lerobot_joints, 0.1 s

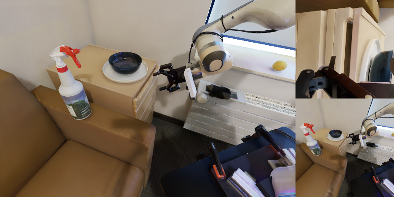R joints -48 64 48 -118 70 157 -62, 581 166 37, 34 83 -44, 28 36 89, 89. Camera 58 423 487, 66 -27 -70, -33 -94 6
{"j1.pos": -47.8, "j2.pos": 63.5, "j3.pos": 48.3, "j4.pos": -117.8, "j5.pos": 69.7, "j6.pos": 157.3, "j7.pos": -62.2, "grip.pos": 100}

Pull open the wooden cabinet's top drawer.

{"j1.pos": -55.4, "j2.pos": 90.1, "j3.pos": 50.9, "j4.pos": -106.4, "j5.pos": 76.9, "j6.pos": 153.7, "j7.pos": -89.4, "grip.pos": 100}
